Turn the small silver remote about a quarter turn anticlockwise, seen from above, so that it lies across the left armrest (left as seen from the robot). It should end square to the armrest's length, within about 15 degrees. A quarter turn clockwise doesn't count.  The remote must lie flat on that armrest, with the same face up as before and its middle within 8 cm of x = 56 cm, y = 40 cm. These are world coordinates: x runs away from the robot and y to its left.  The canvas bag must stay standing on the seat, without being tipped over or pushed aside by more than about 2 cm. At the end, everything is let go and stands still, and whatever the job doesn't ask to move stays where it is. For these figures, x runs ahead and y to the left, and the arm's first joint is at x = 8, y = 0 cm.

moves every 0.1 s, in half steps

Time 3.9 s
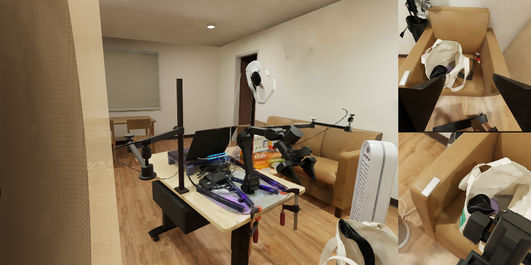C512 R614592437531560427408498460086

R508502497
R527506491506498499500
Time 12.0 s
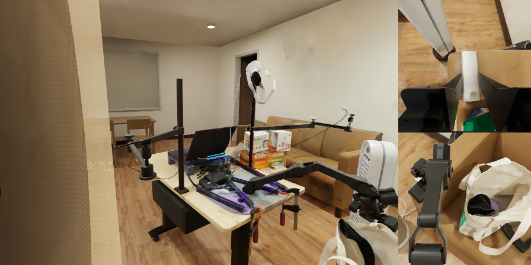C512 R710658463557580518533497406027

R500504502
R498504500
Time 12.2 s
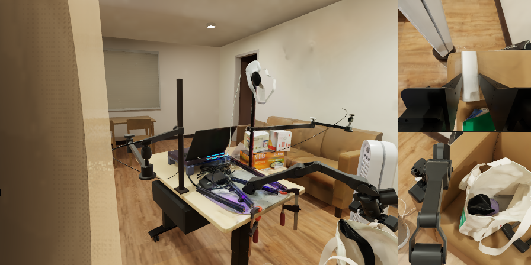C512 R710658463558580518533497406027

R498506500
hold
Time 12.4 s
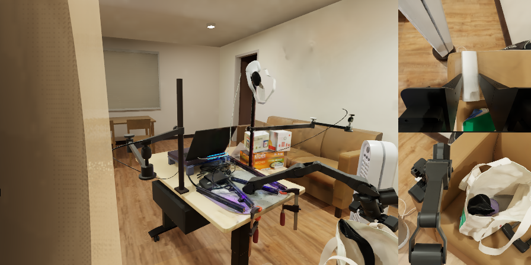C512 R710658463558580518533497406027

hold
hold
R500502500500500500530
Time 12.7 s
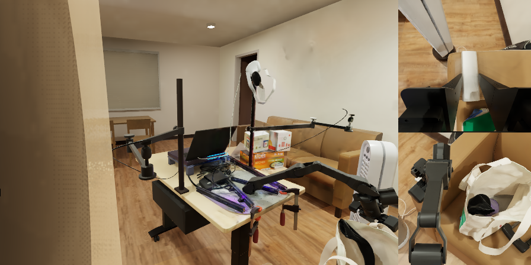C512 R710658462558580518533497406031

R500500500500500500530
R500500502500500500521
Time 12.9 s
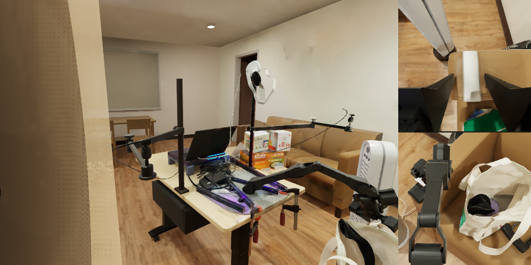C512 R710659463557580519534498406056

R500498498
hold
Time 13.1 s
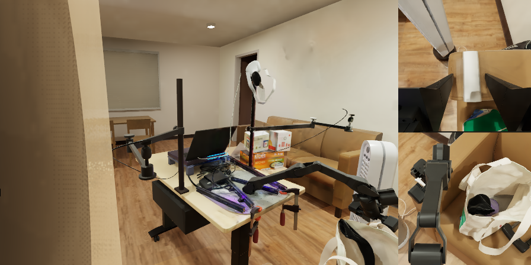C512 R710659463557580519534498406057

hold
hold
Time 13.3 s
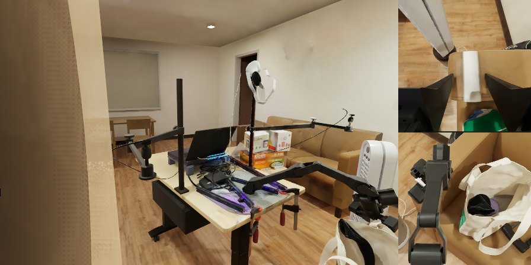C512 R710659463557580519534498406057

R496486500
R492476501
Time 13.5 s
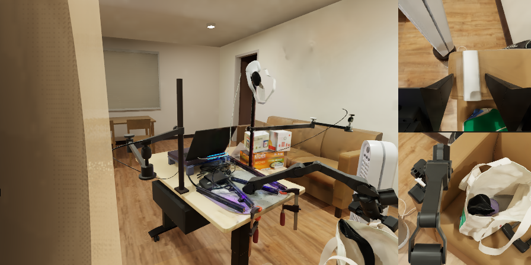C512 R709658463557580518533498406057

R490470503
R490468505
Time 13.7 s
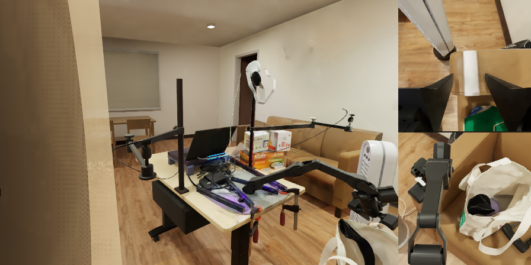C512 R708655463557580518533498406057

R494480503
R494480505
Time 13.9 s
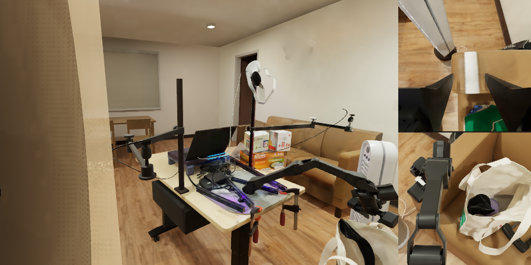C512 R708653463557580518533498406057

R493476509
R489470511
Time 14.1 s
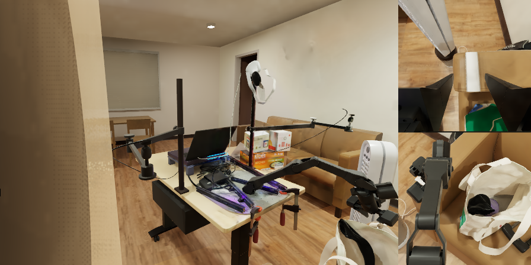C512 R707651464557580518533498406057

R489468511
R489468511
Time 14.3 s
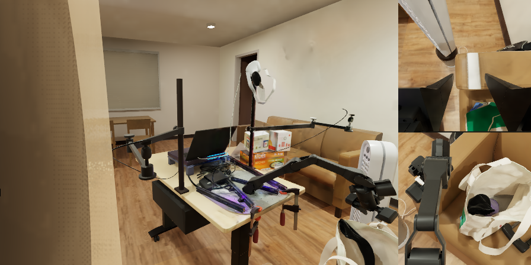C512 R705649465557580518533498406057

R493478509
R498488504
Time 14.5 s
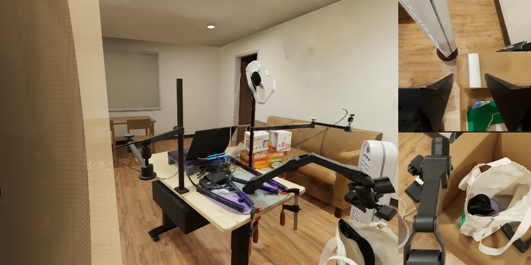C512 R705647465557580518533498406057

R500494502
R502496502
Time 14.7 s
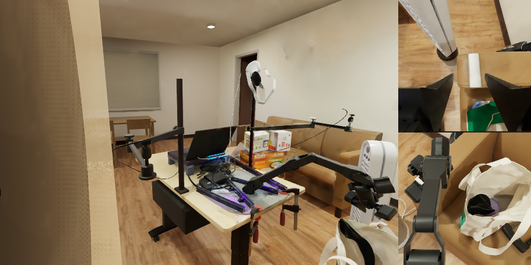C512 R705647465557580518533498406057

hold
hold
R502494502
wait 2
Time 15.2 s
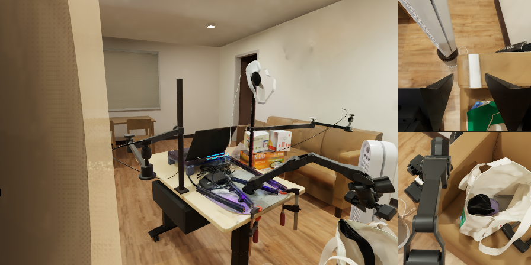C512 R705646465557580518533497406057

hold
hold
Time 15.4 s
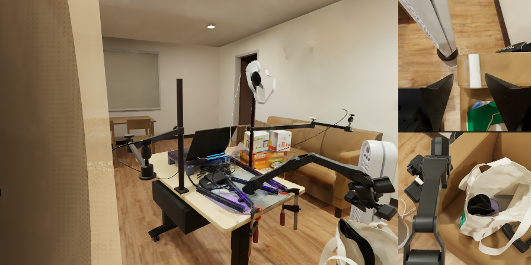C512 R705646466557580518533497406057

hold
hold
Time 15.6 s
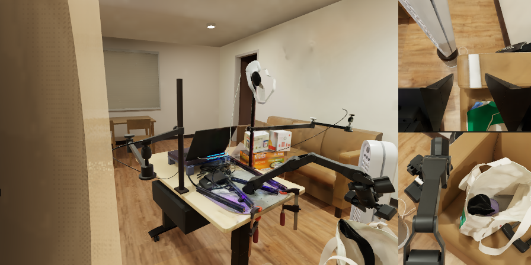C512 R705646466557580518533497406057

hold
hold
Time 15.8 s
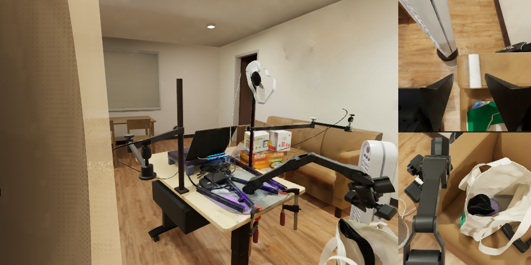C512 R705646466557580518533497406057

hold
hold
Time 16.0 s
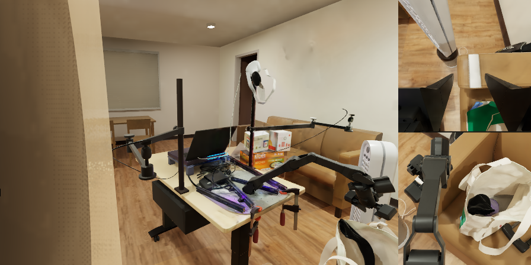C512 R705646465557580518533497406057

hold
hold
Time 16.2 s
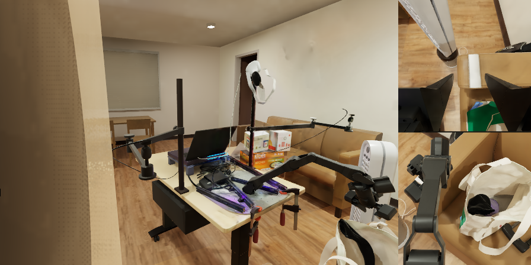C512 R705646465557580518533497406057

hold
hold
